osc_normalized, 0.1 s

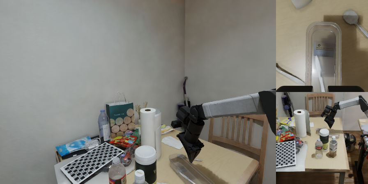R 473 -74 113, 35 -8 -93, -28 -96 -2, 0. Camera 156 441 518, 80 -58 -14, -59 -80 -4

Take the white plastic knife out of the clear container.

[-0.011, 0.000, -0.059, 0.002, 0.010, -0.003, 1.00]
